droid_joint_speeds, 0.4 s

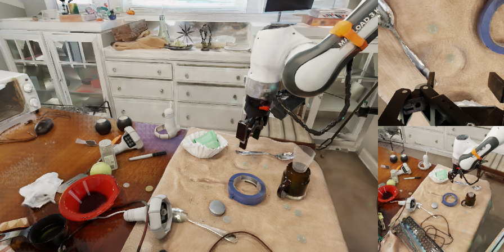R joints -57 18 48 -134 -26 147 24, 517 -65 102, 4 0 -100, 24 97 1, 70. Camera 383 528 511, 44 -73 -52, -85 -52 0

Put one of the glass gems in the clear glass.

[0.10, 0.09, -0.12, 0.06, -0.06, 0.01, -0.02, 0.18]
